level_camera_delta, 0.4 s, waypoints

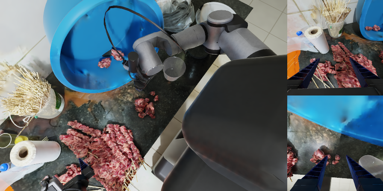R -5 794 290, -11 99 2, 56 4 83, 64. L -290 667 -90, -51 58 63, 80 4 60, 103. Camera 874, -1 96 28, 100 1 0

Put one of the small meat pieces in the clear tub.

R542496474497498488501
